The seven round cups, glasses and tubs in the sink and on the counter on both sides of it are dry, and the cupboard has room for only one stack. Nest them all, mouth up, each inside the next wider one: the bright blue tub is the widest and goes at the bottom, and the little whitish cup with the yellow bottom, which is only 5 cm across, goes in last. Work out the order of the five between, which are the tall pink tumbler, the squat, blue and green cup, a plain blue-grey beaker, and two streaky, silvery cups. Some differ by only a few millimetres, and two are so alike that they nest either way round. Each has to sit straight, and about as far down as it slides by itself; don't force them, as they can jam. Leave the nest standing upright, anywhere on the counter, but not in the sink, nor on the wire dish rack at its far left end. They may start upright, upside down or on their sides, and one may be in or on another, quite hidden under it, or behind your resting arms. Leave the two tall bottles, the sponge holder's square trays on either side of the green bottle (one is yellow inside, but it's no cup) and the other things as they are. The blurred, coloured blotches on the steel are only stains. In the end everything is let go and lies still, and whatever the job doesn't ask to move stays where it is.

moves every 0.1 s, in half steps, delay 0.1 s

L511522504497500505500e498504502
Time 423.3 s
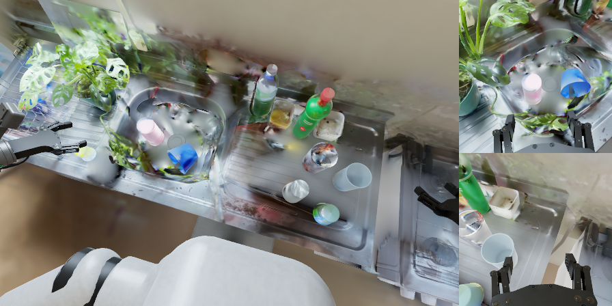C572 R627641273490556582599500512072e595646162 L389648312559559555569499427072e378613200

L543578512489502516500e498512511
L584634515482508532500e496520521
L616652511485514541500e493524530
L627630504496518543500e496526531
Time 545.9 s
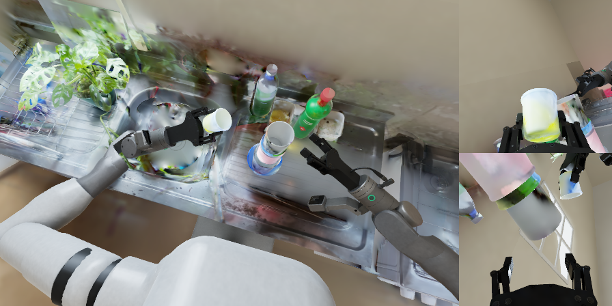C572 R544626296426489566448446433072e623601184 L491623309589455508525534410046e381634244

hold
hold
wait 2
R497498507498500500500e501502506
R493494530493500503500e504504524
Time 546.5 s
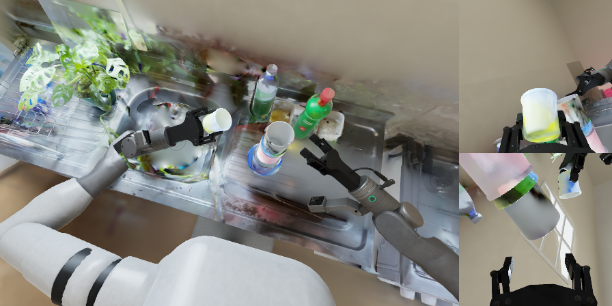C572 R544626296426489567448446434072e623601186 L491623309589455508525534410046e381634244

R484486558483500505500e507506548
R472482577476500502500e507502568
R452472580471496499500e504492585
R433466574466490494500e499478600
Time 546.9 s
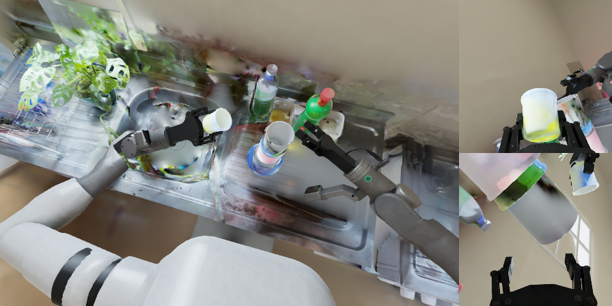C572 R540624308427498568449435444072e624600195 L491623309589455508525534410046e381634244

R413460559463484489500e490460608
R401458535464478480500e480440610
R395458506468474471500e468422602
R401460482471472463500e459410587
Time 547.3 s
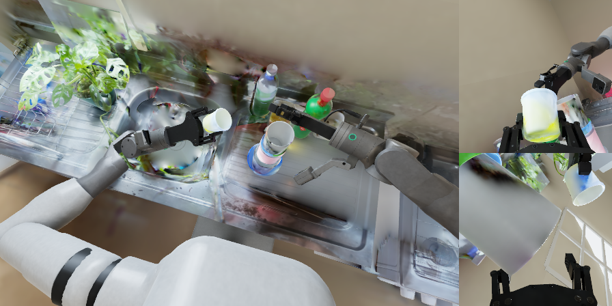C572 R523619317421524556448425459072e621592214 L491623309589455508525534410046e381634244

R413462461476472460500e453406572
R430466452484474460500e449410552
R450474452489478463500e452420536
R468480461492482471500e460438524
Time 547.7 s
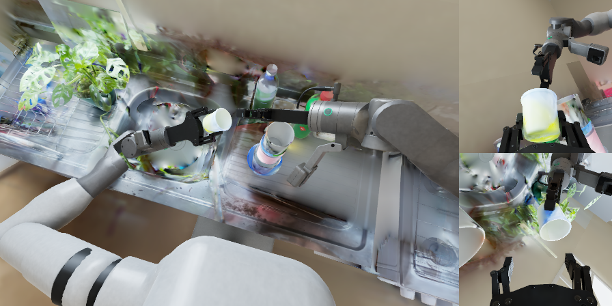C572 R507614309423554534436434461072e613575228 L491623309589455508525534410046e381634244

R481486477497490482500e474462513
R493494493500496492500e489484504
hold
hold
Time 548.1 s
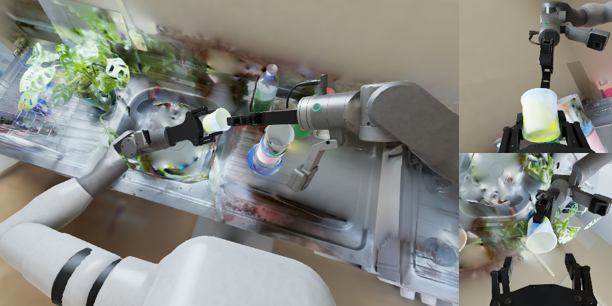C572 R504612304428563527432440458072e608568230 L491623309589455508525534410046e381634244

hold
hold
R494500501500500500460
R490500502500500500460
R485502505498500498460
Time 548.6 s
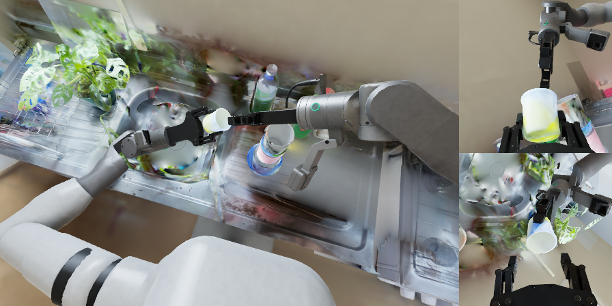C572 R503612304428564527432440458041e607568231 L491623309589455508525534410046e381634244

R483504505498500498468
R479510506500500500479
R477514508500500500491
R483514505
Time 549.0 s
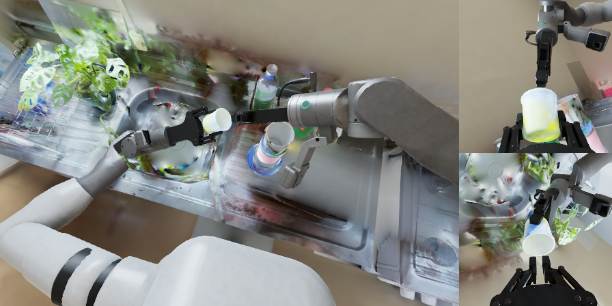C572 R499613306428564527431441458008e605567234 L491623309589455508525534410046e381634244

R483514505
R481518508 Le505510493
R483518505 Le505512493
R487514505
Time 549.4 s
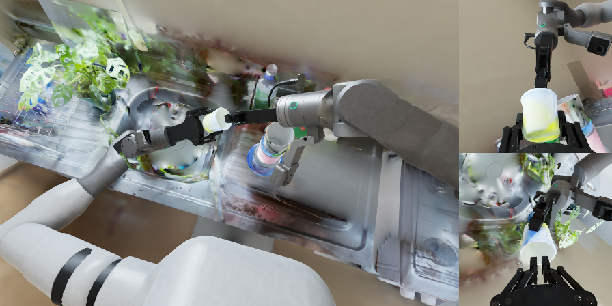C572 R495616307428564527431441458007e603567237 L491622309589455508526534410046e382635243

R487512507
R489512504
R491510504
R494506501498500500532
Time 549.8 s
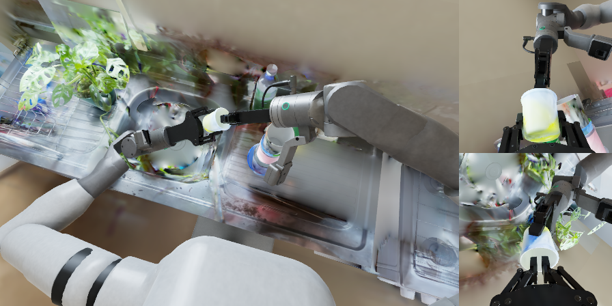C572 R494618308428564527431441458007e602567239 L491623309589455508525534410046e382636243

R498502500498500500532
R500500500500500500521
R500500500500500500515
R500500500500500500515
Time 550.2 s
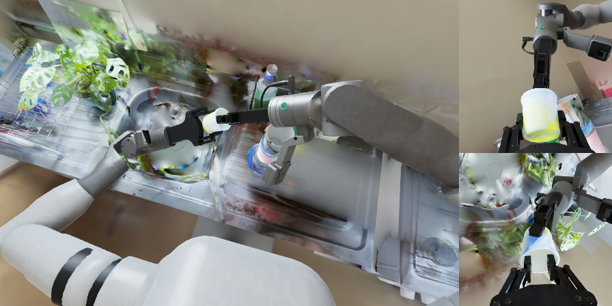C572 R493618308429565526431441459022e601567239 L491623309589455508525534410046e382636243

R498500500500500500515
R498500500500500500515 L500500500500500500525
R500500500500500500515 L500500500500500500525
R500500500500500500515 L500500500500500500522
R500500500500500500515 L500500500500500500506
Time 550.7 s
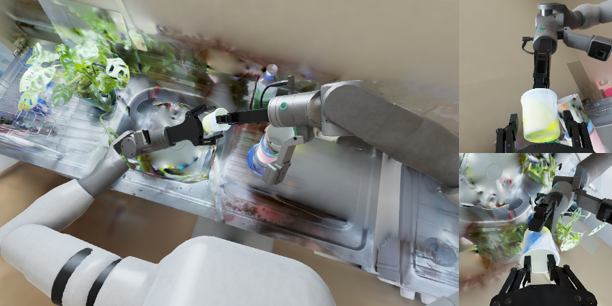C572 R493619308429565526431441458022e601567239 L491623309589455508525534410066e382636243

R500500500500500500515
R500500500500500500515
R500500500500500500515
R500500500500500500515 L490504500
R500500500500500500515 L481510497
R500500500500500500515 L476512501
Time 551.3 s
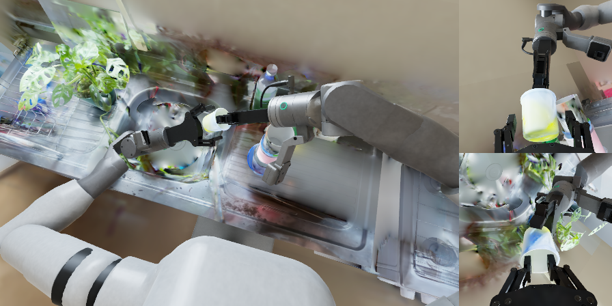C572 R493619308429565526431441458022e601567239 L490623309589455507525534410069e381635242

R500500500500500500515 L478512500
R500500500500500500515 L480512502e500502488
R500500500500500500515 L484510501e501508486
R500500500500500500515 L484506503
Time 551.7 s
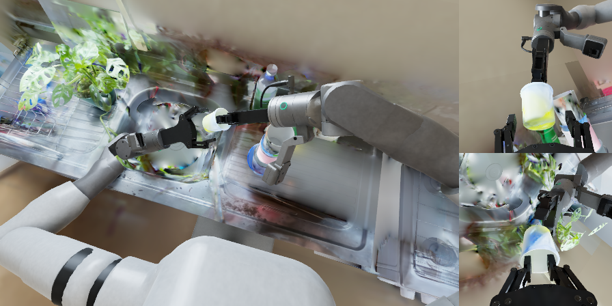C572 R493619308429565526431441458022e601567239 L486625308589455507525535410069e380634241

R500500500500500500515 L486506501
R500500500500500500515 L488506500
R500500500500500500515 L488506500
R500500500500500500515 L488506500e504512487
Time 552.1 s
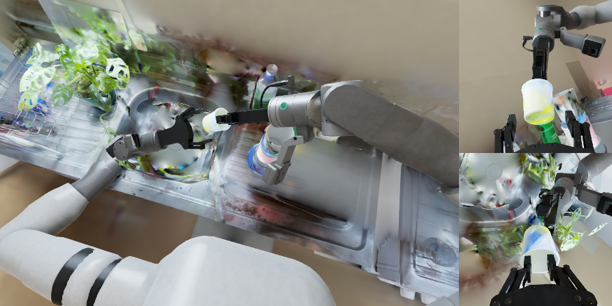C572 R493619308429565526431441458022e601567239 L484626308589455508525534410069e380634239

R500500500500500500515 L490506502e505516485
R500500500500500500515 L489504504
R500500500500500500515 L490504502
R500500500500500500515 L490504500
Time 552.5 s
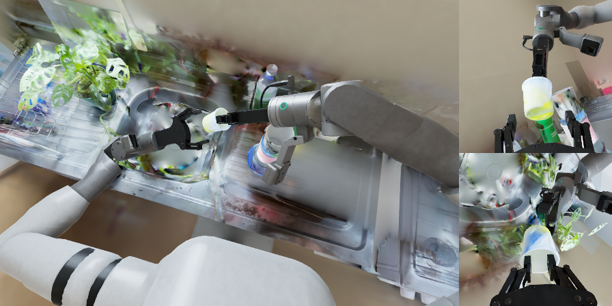C572 R493619308429565526431441458022e601567239 L482627308589455508525534410069e381636237

R500500500500500500515 L490504500
R500500500500500500515 L490504502e506514489
R500500500500500500515 L492504501e508518486
R500500500500500500515 L490504502
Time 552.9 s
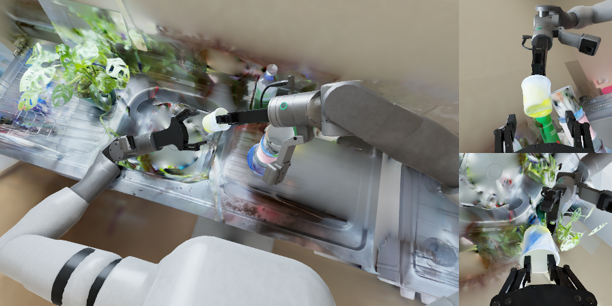C572 R493619308429565526431441458022e601567239 L480628308589455507525535410069e381636236

R500500500500500500515 L490504502
R500500500500500500515 L490504502
R500500500500500500515 L492504501
R500500500500500500515 L496502501e505510493
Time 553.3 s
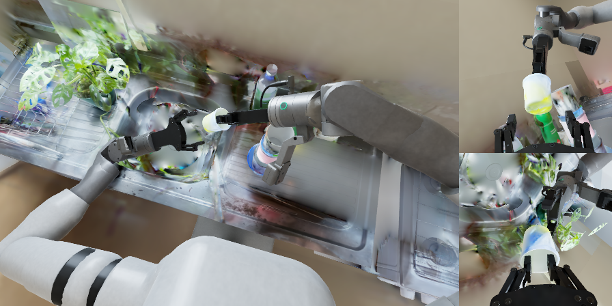C572 R493619308429565526431441458022e601567239 L479629308589455508525534410069e381638235

R500500500500500500515 Le505510493
R500500500500500500515
R500500500500500500515
R500500500500500500515
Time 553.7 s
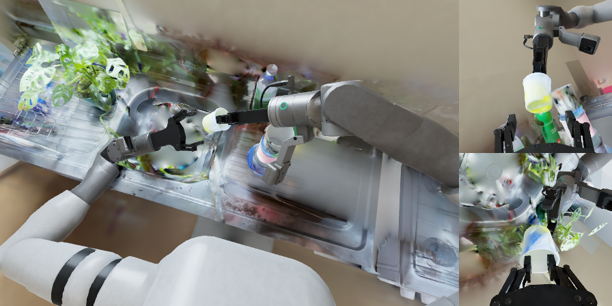C572 R493619308429565526431441458022e601567239 L478629308589455508525534410069e382638234

R506500501500502498515e500496498
R525496503497504486515e497484493
R551486503495508472515e491468485
R567470501495510464515e486454478
R577458496499508462515e483448473
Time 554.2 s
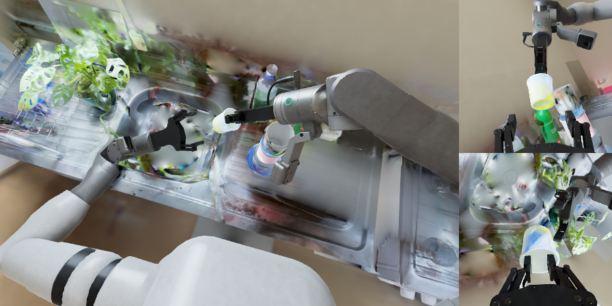C572 R502617308442577526420452465022e599562237 L478629308589455508525534410069e382638234

R580448493502506459515e482448469
R573444490503506463515e482452469
R557448489505502471515e485462472
R535464493505500481515e490476481
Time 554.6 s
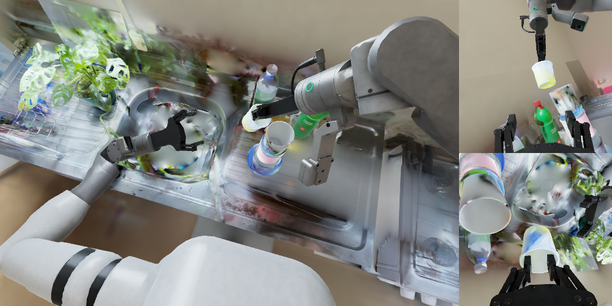C572 R516609305462588528410472467022e597555232 L478629308589455508525534410069e382638234

R514484499503500493515e495488493
R502496500500500498515
R502500500500500500515
R502498500500500500515
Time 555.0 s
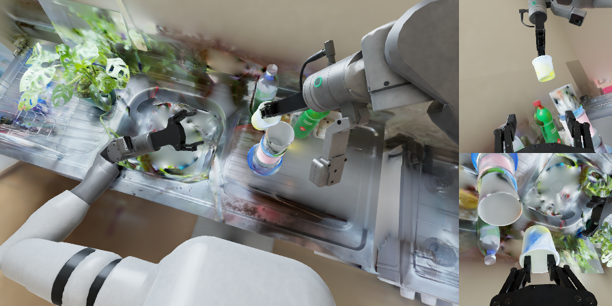C572 R519606305467590529408477467022e595552230 L478629308589455508525535410069e382638234

R502500500500500500515
R500500500500500500515
R500500502500500500515
R500500500500500500515
R506504499499502494515e494496501
R522514496493506483515e481486506
R535520493487510472515e463478511
R546518493485510466515e456474512
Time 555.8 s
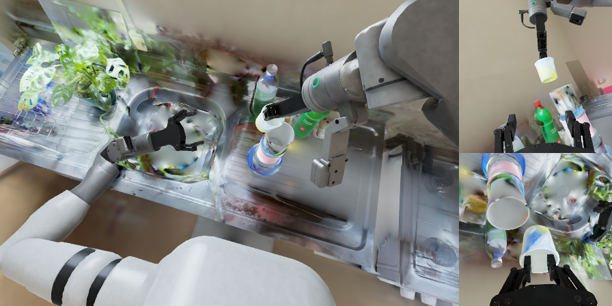C572 R523608304478594525405486472022e592550231 L478629308589455508525535410069e382638234

R542512494488508468515e457476510
R530504496494504477515e471482506
R512500500498502490515e486492501
R502498500500500498515
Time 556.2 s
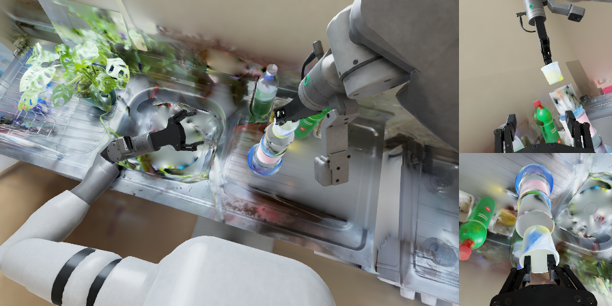C572 R529610303495598520403500476022e586546233 L478629308589455508525535410069e382638234

R500498500500500500515
R500498500500500500515
R500500500500500500515
R500512500500500502515
R500524502500500502515
R502524500498500502515e501498496
